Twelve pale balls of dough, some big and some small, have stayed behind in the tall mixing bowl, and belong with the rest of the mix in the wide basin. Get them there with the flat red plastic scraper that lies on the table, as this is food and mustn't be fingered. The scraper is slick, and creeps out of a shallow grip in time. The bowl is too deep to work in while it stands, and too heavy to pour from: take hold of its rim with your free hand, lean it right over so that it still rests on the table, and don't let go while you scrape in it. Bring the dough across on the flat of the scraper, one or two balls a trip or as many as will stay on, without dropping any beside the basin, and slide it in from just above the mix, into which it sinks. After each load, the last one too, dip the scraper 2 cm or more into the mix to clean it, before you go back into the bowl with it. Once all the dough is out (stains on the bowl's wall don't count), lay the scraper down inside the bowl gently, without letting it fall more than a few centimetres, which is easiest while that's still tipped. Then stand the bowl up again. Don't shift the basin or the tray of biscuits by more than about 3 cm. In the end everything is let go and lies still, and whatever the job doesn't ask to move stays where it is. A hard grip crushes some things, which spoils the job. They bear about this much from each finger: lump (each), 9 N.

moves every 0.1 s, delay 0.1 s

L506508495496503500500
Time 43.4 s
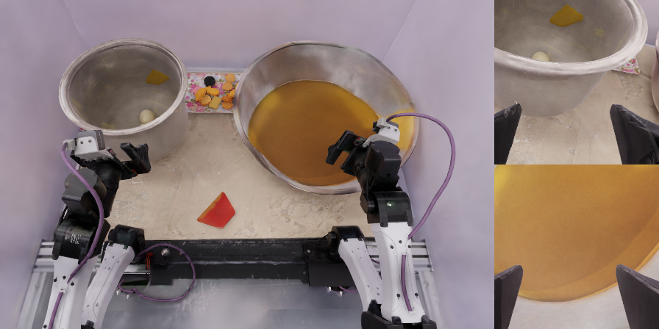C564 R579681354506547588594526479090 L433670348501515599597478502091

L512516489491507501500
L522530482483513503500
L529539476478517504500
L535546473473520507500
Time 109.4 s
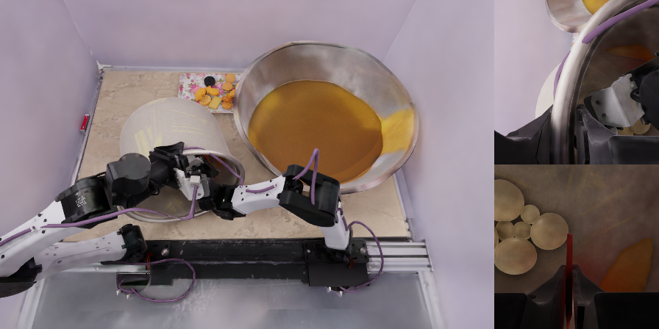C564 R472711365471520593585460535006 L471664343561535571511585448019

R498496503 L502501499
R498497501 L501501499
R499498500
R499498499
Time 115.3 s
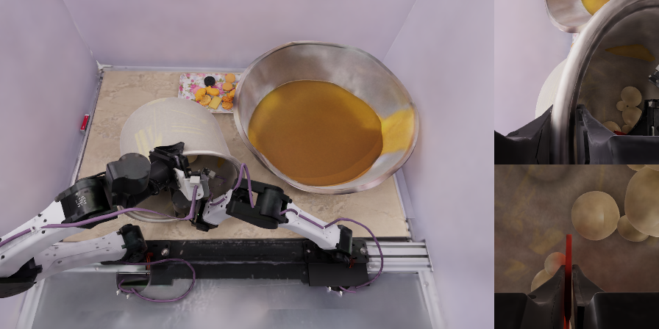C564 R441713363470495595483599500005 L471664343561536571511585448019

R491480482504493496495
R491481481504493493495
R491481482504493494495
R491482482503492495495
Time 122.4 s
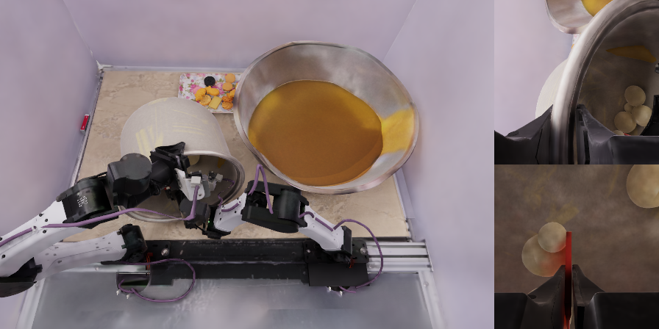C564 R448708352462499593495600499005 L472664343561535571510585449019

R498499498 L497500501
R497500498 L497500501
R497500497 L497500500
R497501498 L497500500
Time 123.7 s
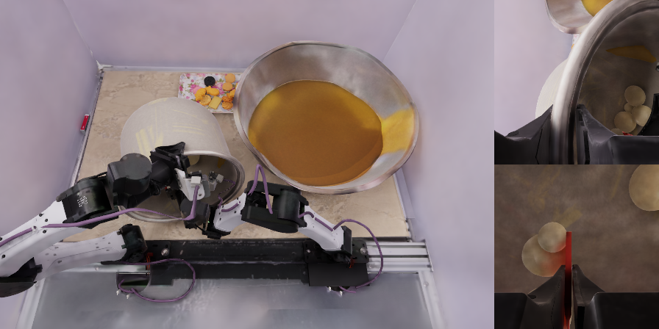C564 R448707352463497593493600500006 L472664343561535571511585449019

R520487472504500502495
R525482467504500502495
R532470464502500503495
R538458463500499505495
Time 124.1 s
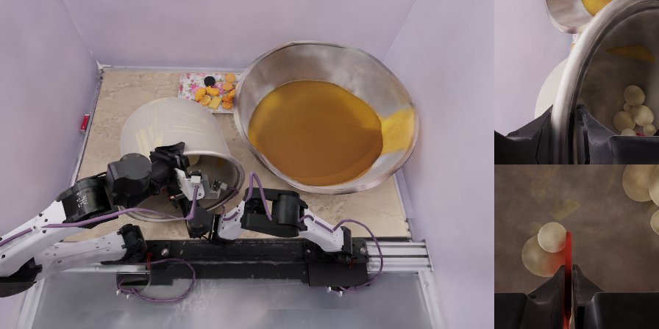C564 R453709343462496592496600503006 L472664343561535571511585448019

R545449463499497504495
R550449464498495503495
R552459469498493500495
R551471473498491496495
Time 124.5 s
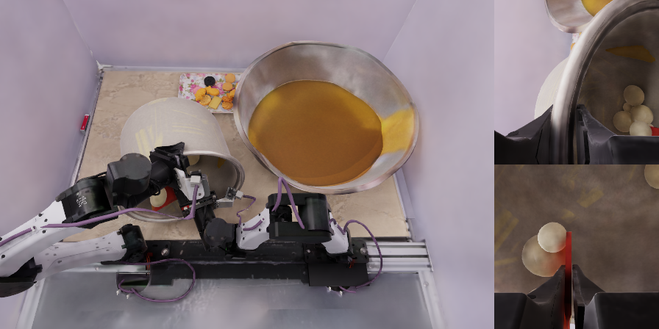C564 R466692331457494590491600502006 L472664343561535571511585448019

R547482478499489494495
R543489480500487493495
R537493481500485493495
R533496482500484492495
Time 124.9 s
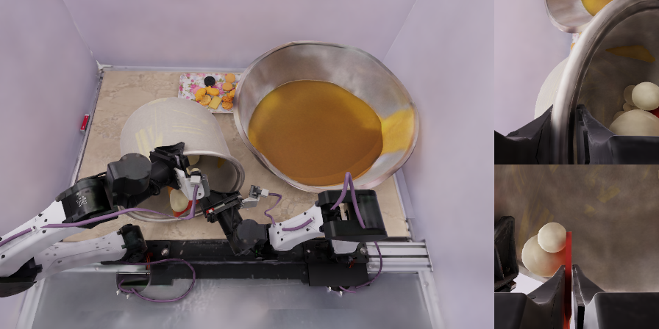C564 R481683326450495586491600501006 L472664343561535571511585448019

R530497483500484492495
R528500484500484492495
R525504486500485492495
R523508488500485491495
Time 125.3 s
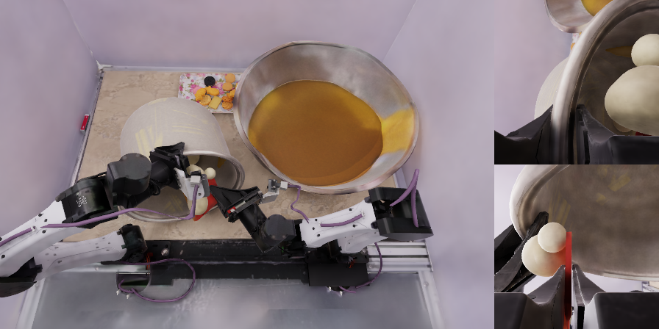C564 R491675323439494579491600501006 L472664343561535571511585448019

R521510491499486491495
R521511493499487491495
R520512497499489491495
R518515497499490491495
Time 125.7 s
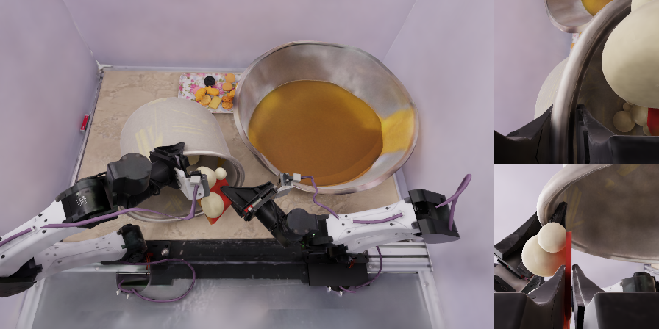C564 R498669322431493572491600500006 L471664343561535571511585448019

R517517499498491491495
R516517500498491491495
R517515502497491492495
R517512503496492493495
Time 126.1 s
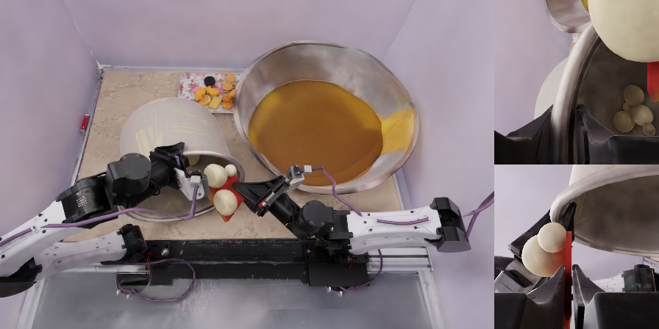C564 R504666323427494568492600500006 L471664343561535571511585448019

R518508506496492494495
R518503508496493494495
R519496512497494496495
R520490513498495499495
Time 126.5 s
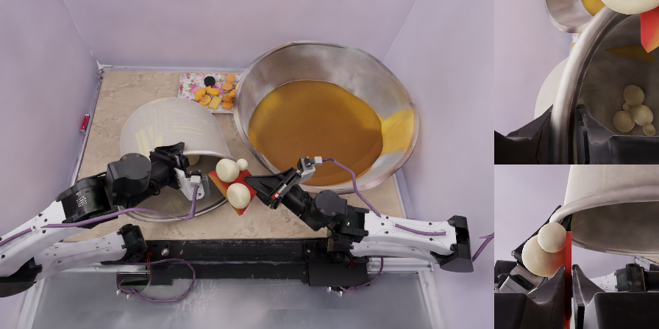C564 R511666328426499567497600499006 L471664343561535571511585448019

R518490515499496501495
R517493516499496502495
R514493518500497503495
R512493519500497504495
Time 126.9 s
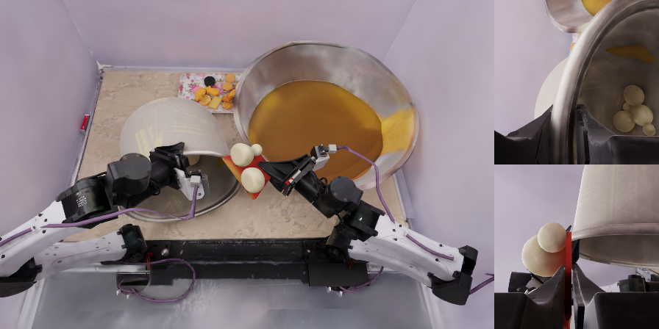C564 R520663337429497570495600500006 L471664343561535571511585448019

R511492521501497505495
R510492525502498506495
R510492530504498506495
R511493533506498506495
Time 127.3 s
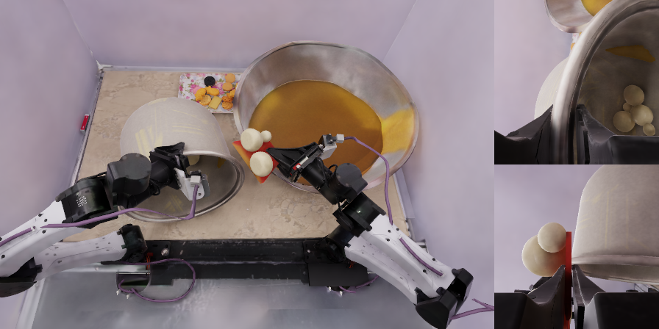C564 R524664346432497573495600499006 L471664343561535571511585448019

R513495536508498505495
R515497538508498504495
R516500537508497504495
R516502535507496503495
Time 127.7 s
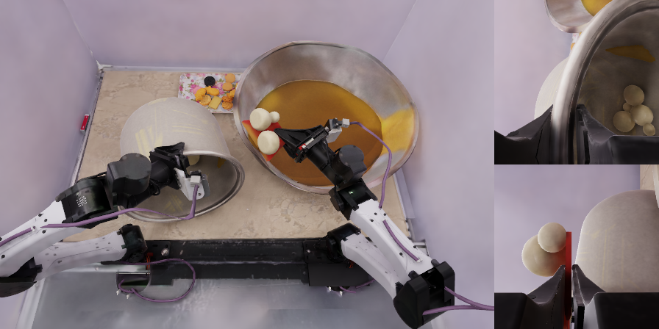C564 R531666364436495576494600501006 L471664343561535571511585448019

R517503532507496503495
R517500529508496503495
R518499529508496503495
R519500530508497503495
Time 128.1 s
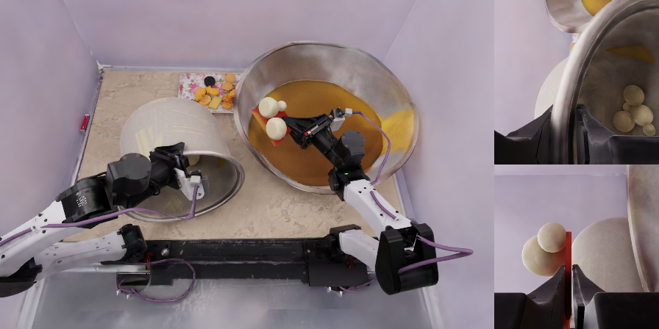C564 R538674377436497577494600499006 L471664343561535571511585448019

R521500531508498503495
R523501531509498502495
R525506532509499502495
R528511533509500501495
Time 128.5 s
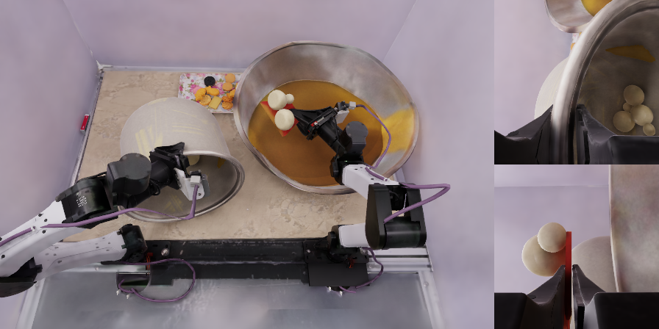C564 R544680388437496577493600500006 L471664343561535571511585448019

R531517533507501500495
R533521533505502500495
R534524532502503499495
R534527531500504499495
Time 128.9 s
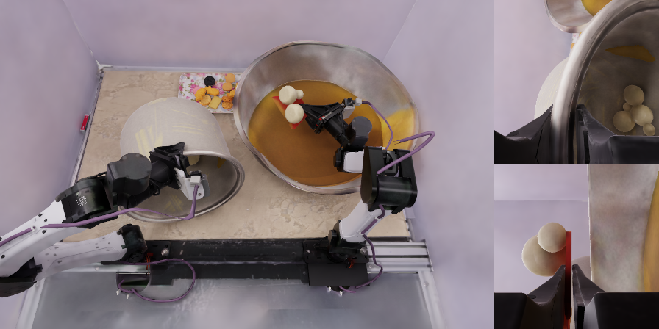C564 R556691402440496580494600500006 L471664343561535571511585448019

R531527526499504499495
R529527523500504499495
R522521517501504499495
R518515512502503499495
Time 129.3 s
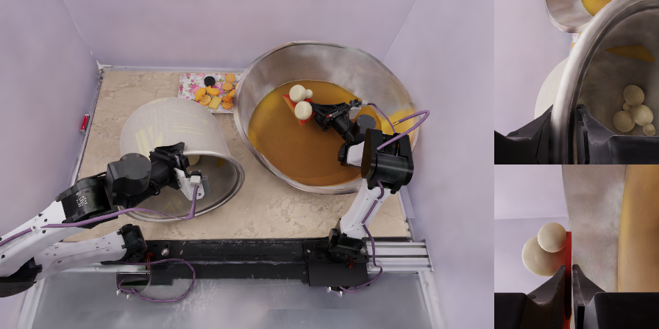C564 R566702410444500583493600496006 L471664343561535571511585448019

R511505506503502499495
R507498503504501499495
R504495500503500499495
R503495500503500499495
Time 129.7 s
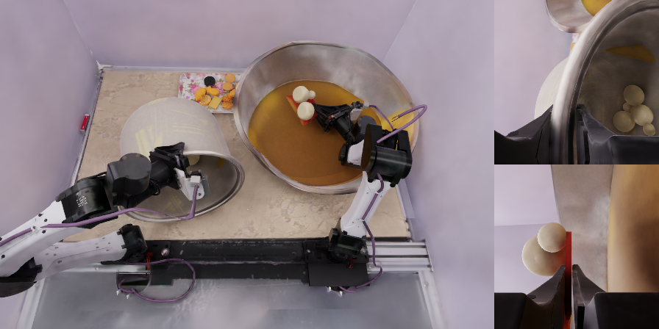C564 R567704412445499584493600497006 L471664343561535571511585448019

R503496499
R503496500
R503497500
R502498500
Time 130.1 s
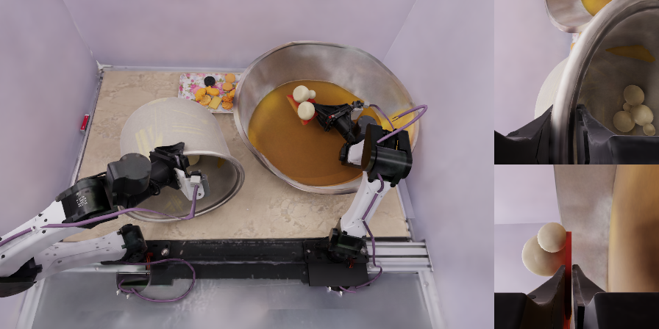C564 R568704412445498584494600498006 L471664343561536571511585448019

hold
hold
hold
hold
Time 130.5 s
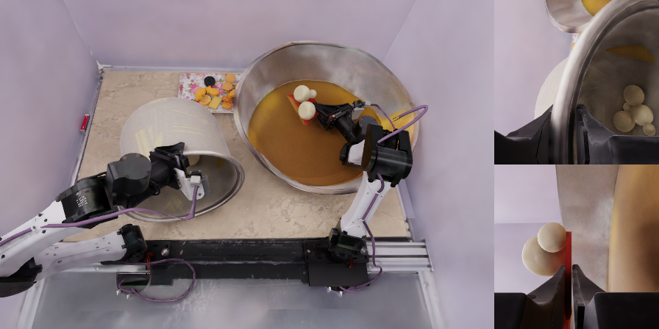C564 R568703412445498584494600499006 L471664343561536571511585448019

R509507507496500494495
R518515514493500488495
R520519521493500477495
R517521521494499468495
R505517514499496462495
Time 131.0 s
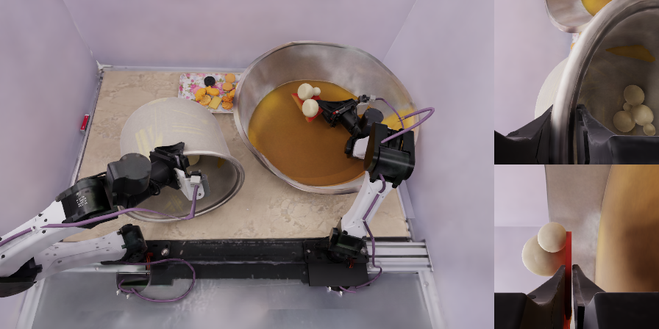C564 R574706418447509584511599497006 L471664343561536571511585448019

R497510507505495459495
R495504500510494458495
R494502496513493458495
R495500495515492458495
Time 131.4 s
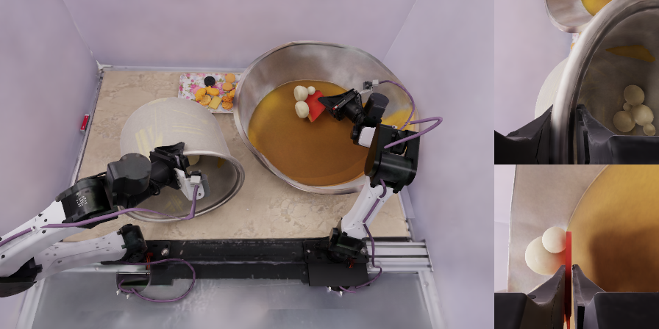C564 R576707421450521584548587507006 L471664343561536571511585448019

R498499494517492459495
R503505493518494459495
R507509491519494459495
R506518489518495460495
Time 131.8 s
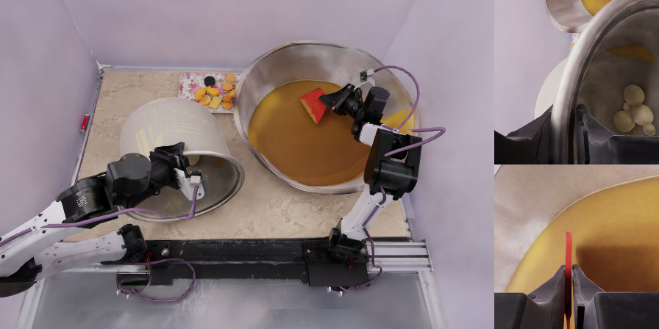C564 R577703421453522586577559526006 L471664343561536571511585448019

R504528485516495462495
R501530485513496468495
R499527487511497473495
R497517491508498482495
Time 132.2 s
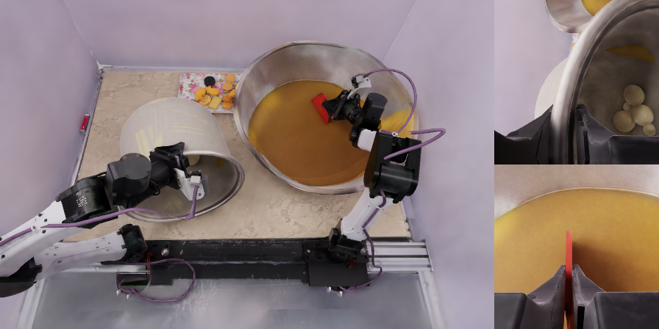C564 R579710418458524587589528536006 L471664343561536571511585448019

R495510493505498489495
R494507494502499494495
R493508493499499497495
R492511491497499499495
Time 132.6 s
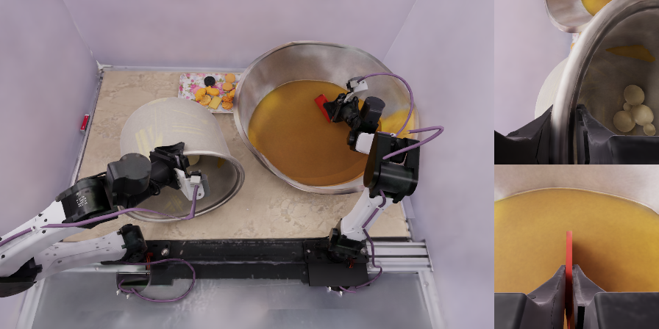C564 R580710419459522589591517538006 L471664343561536571511585448019

R492512491496499500495
R492511491496499500495
R495505495
R498501497
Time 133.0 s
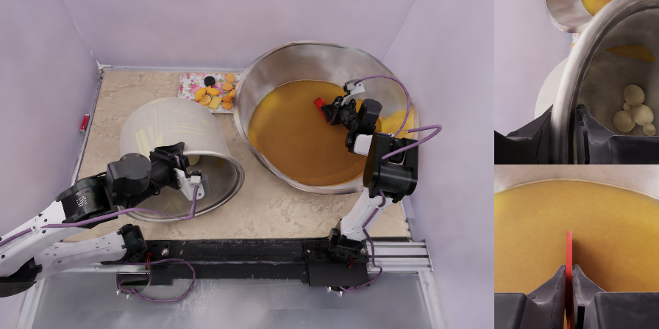C564 R578713417458524588591517538006 L471664343561536571511585448019

hold
hold
R501502499
R500503499
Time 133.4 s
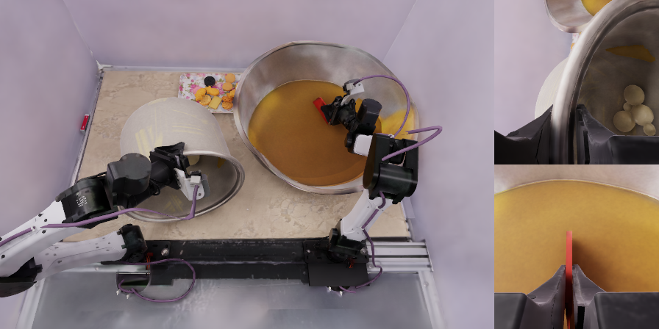C564 R578712417459524588591517538006 L471664343561536571511585448019

R501502499
R501501500
hold
hold
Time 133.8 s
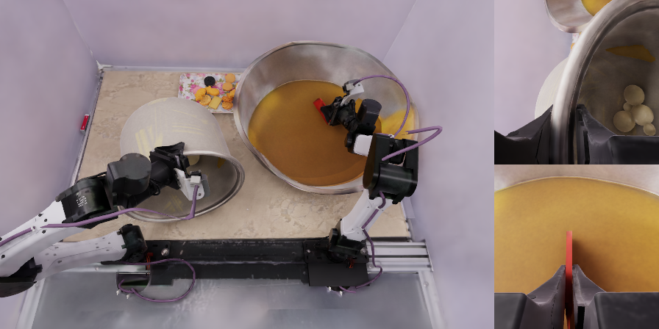C564 R578712416458525587591517538006 L471664343561536571511585448019

hold
R500486500
R498473499
R487456487500501498495
R477442477500502496495
R463441462499502494495
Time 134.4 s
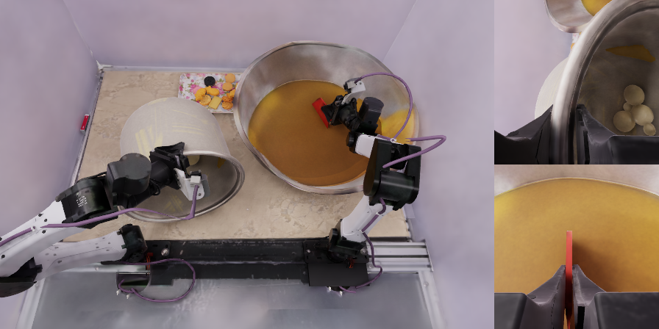C564 R575703413459526588591517537006 L471664343561536571511585448019

R455453450496503492495
R456473441492505492495
R460489436489507492495
R466495434488507492495
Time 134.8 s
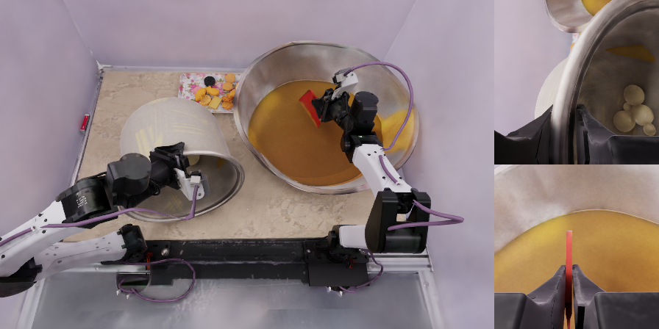C564 R557682396459524588591508541006 L471664343561536571511585448019

R470494434489507492495
R474492433491506494495
R476491433492506496495
R479488433493504498495
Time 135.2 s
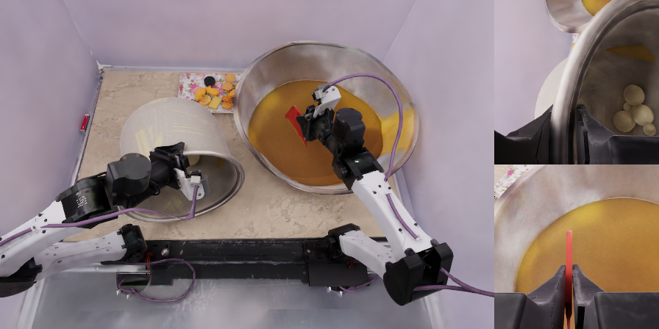C564 R543674373457528586590503543006 L471664343561536571511585448019

R481483433495503500495
R482480433496501502495
R482478432496499505495
R479486434494497506495
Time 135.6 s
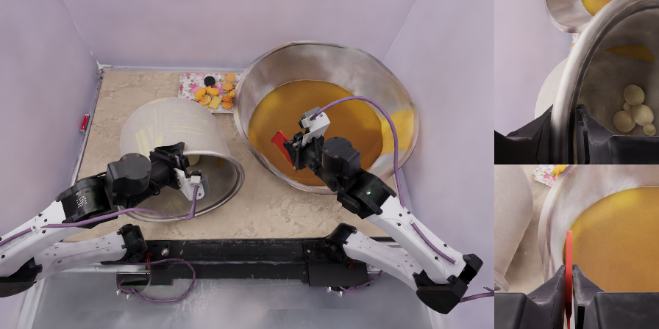C564 R531668347447529580584505554006 L471664343561536571511585448019

R476494437493497507495
R467506444494499506495
R459515450496502506495
R450520459499507507495
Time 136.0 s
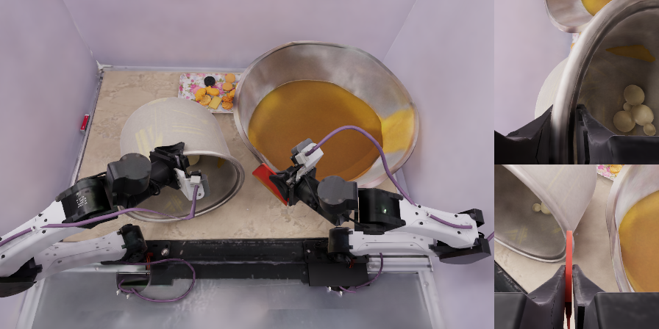C564 R521667325433529568573513567006 L471664343561536571511585448019

R442525464502511509495
R441526467504513512495
R441521468505514515495
R452511475504513517495
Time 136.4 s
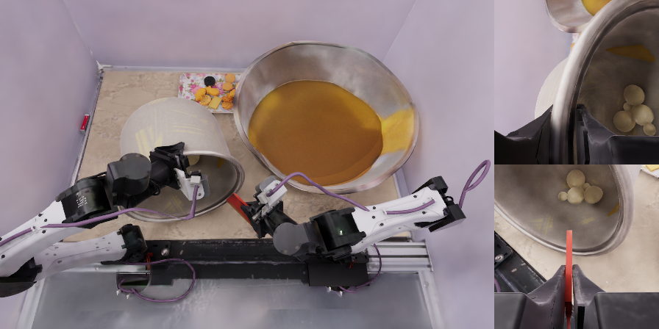C564 R501680309433527569573508567006 L471664343561536571511585448019

R462503480503512518495
R479495491501510516495
R490494498501509512495
R497495502500507507495
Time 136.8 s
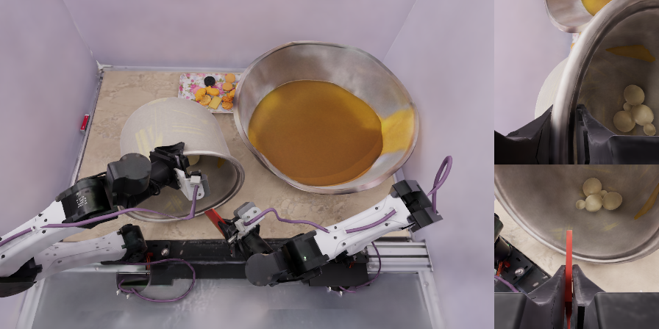C564 R491682303435517574576517563006 L471664343561536571511585448019

R499498503501505504495
R500503502501504501495
R500504501501503500495
R500506501502502498495
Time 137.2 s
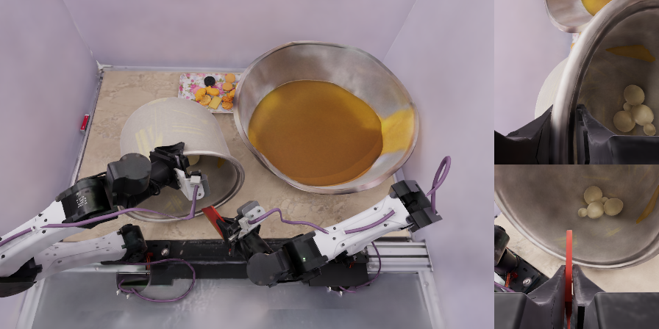C564 R491680304437514576577520560006 L471664343561536571511585448019

R500505500
R500503500
hold
hold
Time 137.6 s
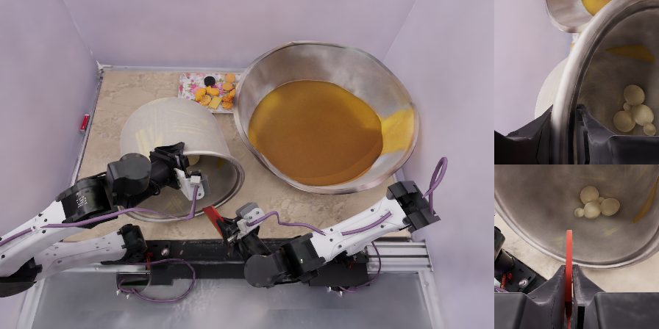C564 R491681304438514577578519560006 L471664343561536571511585448019

hold
R497509502499501496495
R494516505497502493495
R488529514495504488495
R483534521492505486495
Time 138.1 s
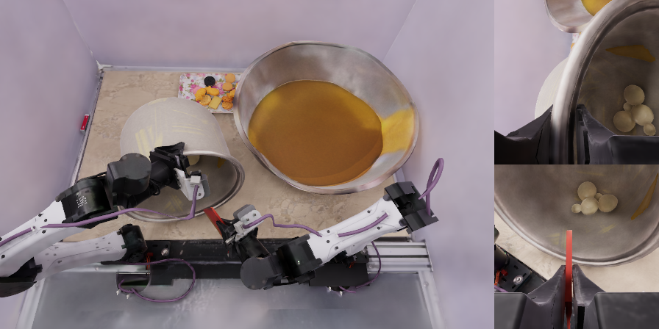C564 R490687304440518578580512559006 L471664343561536571511585448019

R478537533490506485495
R477541538489506485495
R476539545491506487495
R475534549493506489495
